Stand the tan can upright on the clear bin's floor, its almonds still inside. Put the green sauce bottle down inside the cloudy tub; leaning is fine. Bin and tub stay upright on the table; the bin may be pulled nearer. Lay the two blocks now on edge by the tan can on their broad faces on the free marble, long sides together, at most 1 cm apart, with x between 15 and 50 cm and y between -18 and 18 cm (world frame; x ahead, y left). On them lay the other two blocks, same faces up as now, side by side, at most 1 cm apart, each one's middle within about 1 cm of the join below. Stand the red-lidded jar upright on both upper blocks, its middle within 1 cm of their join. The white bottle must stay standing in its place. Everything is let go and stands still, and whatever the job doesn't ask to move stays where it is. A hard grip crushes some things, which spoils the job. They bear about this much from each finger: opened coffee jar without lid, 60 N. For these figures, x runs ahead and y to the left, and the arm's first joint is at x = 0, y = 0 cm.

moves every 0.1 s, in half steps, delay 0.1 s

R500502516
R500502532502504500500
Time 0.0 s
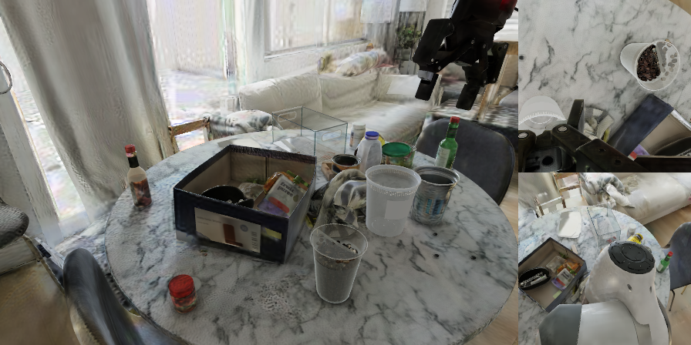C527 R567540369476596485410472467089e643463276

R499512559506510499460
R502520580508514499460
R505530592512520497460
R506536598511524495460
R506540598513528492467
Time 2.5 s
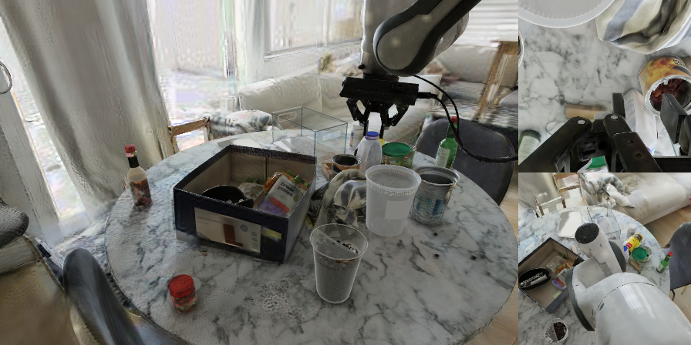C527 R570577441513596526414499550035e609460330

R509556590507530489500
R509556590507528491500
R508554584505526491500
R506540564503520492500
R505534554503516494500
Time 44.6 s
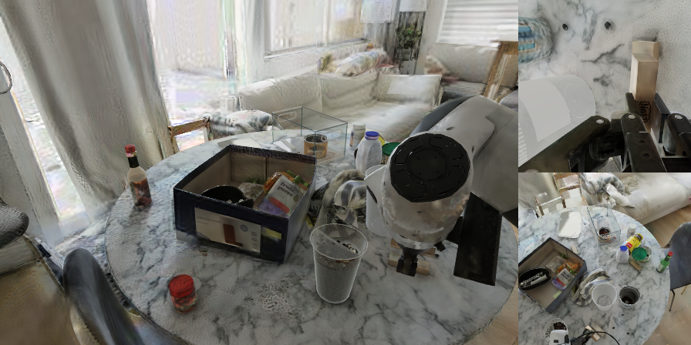C527 R569608367533576555464565433014e605456311

R493546505
R489542511505500505490
R490540515503502506490
R490530517503504506490
R490526519503504506490
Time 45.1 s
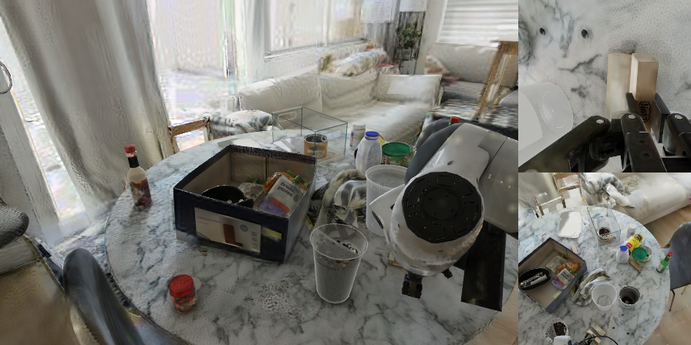C527 R570615366532576556465565432014e599458318

R489520522503504506490
R489520522503504506490
R489520522502506504490
R491520521502506504490
R490516519502506504490
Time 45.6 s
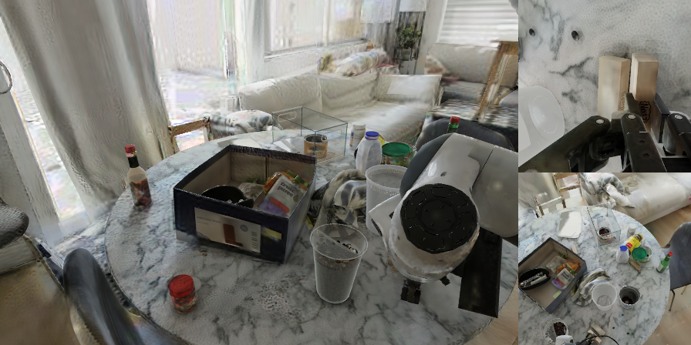C527 R570619367532576556465564432014e595460322

R490510519505504505490
R490504519505504505490
R490500519505504505490
R490500517504504503490
R490500517504506503490
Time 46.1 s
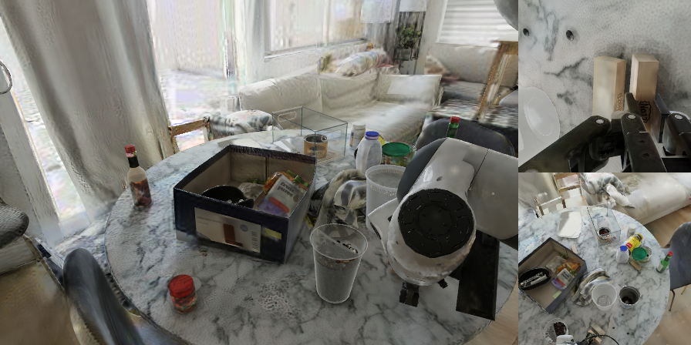C527 R570620367532577556465564432014e593461324

R492500515504504503490
R495500511
R499500506
hold
hold
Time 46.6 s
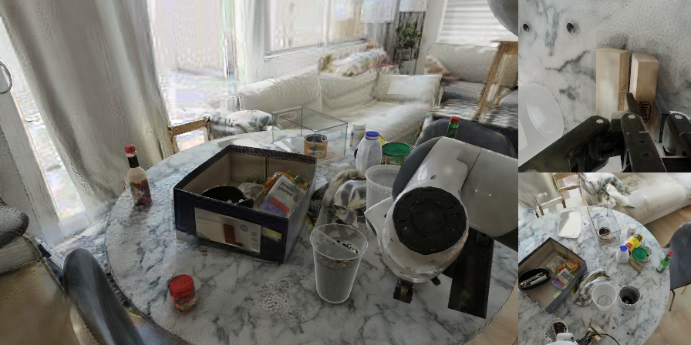C527 R569621369531576556462565433014e593462325

hold
R502500500500500500514
R500500498500500500508
R500500498500500500508
hold
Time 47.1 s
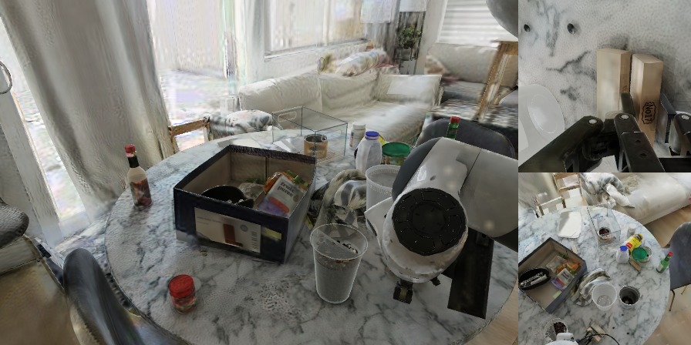C527 R569621369532576557462565434022e593462325

R492498487
R485494478498502500500
R478492466500504500500
R473490459500506500500
R478490466
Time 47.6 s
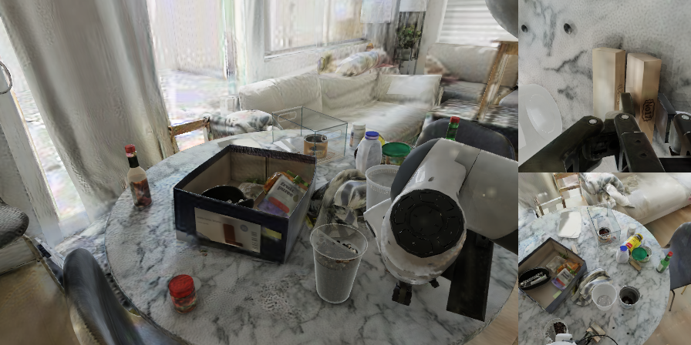C527 R568621367532576556462565434022e592462325

R487490477
R502492500
R514492516
R519494526
R522494534
